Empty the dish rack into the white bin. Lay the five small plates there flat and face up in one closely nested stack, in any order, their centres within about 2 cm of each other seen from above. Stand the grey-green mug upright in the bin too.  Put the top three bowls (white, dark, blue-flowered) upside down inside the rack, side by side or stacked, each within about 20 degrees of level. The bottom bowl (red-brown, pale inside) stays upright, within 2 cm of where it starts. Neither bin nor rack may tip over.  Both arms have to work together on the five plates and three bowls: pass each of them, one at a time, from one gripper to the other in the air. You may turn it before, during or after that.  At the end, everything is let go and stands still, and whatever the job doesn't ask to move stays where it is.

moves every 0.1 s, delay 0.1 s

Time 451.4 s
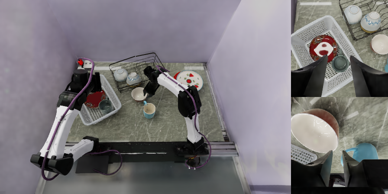C559 R503722386483597514583522449024 L431666372501553585600499499051

R503495501
R502495501
R501495500
R501496500
R501497500
hold
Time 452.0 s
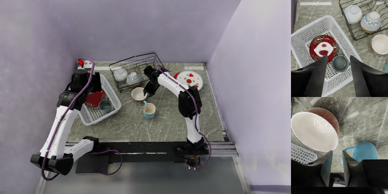C559 R503720386482597516583524449024 L431666372501553585600499499051

R501503499
R501503499
R502503499
R502503499
R501503499
R501503499
R501503499
R501503499
R501503499
R500502500
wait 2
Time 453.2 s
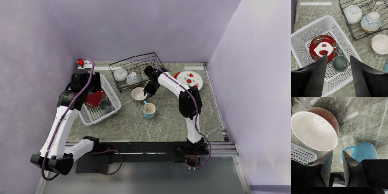C559 R503720386482597515583523449024 L431666372501553585600499499051

hold
R502483500
R504465500
R516449498500503500508
R527439497501506501508
R544442490500510501506
R554442486500512500500
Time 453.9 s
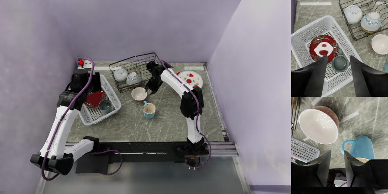C559 R510707386484597515580522445031 L431666372501553585600499499051

R552452486500512501500
R548465485499512500500
R543479484498511500500
R530491487497508499500
R530492488497508500500
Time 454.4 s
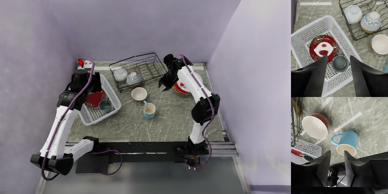C559 R530693382486597519571523433031 L431666372501553585600499499051

R531490490499508500500
R534490490499509500500
R531489491500508501500
R523490492500505501500
R518494493500504501500
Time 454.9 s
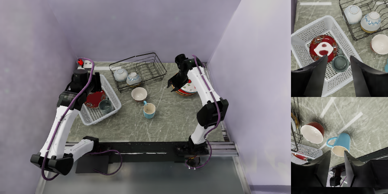C559 R543689380488597520562523425031 L431666372501553585600499499051

R514497493
R511497494499502501500
R508496495499502501500
R507495496
R507495496500502501500
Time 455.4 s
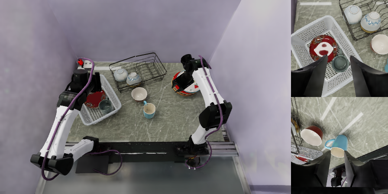C559 R548689379490598519559522423031 L431666372501553585600499499051

R507495496
R506494496
R503496496
R500498496
R498499497
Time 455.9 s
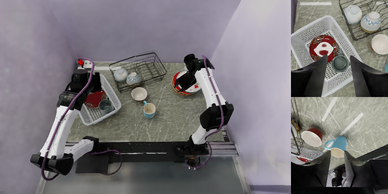C559 R551688378490597520558522422031 L431666372501553585600499499051

R498499497
R498498498
R498498498
R498499498
R499499498
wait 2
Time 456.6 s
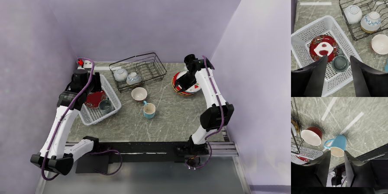C559 R550687377489597520558523422031 L431666372501553585600499499051

hold
hold
hold
hold
hold
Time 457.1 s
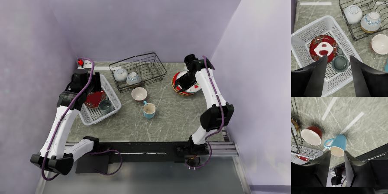C559 R550687377489597520558523422031 L431666372501553585600499499051

hold
hold
hold
hold
hold
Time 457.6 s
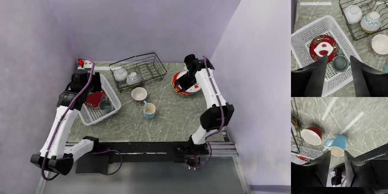C559 R550687377489597520558523422031 L431666372501553585600499499051

hold
hold
hold
hold
hold
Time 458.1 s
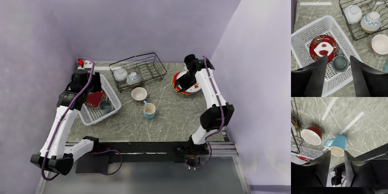C559 R550687377489597520558523422031 L431666372501553585600499499051

done
